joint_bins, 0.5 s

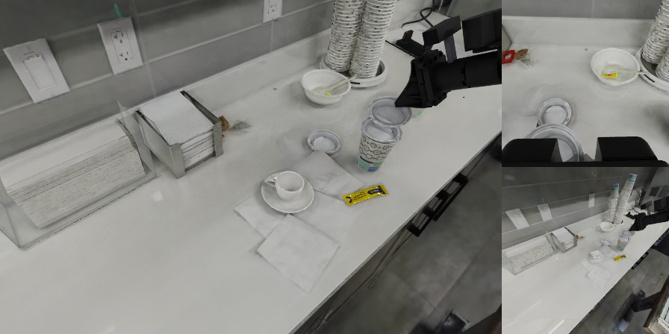R joints -3 115 118 -39 -5 -3, 544 -12 173, 81 5 -58, 6 -100 0, 7. Camera 303 622 592, 52 -43 -74, -62 -78 2

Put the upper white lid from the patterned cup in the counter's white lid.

124 134 134 131 119 123 5
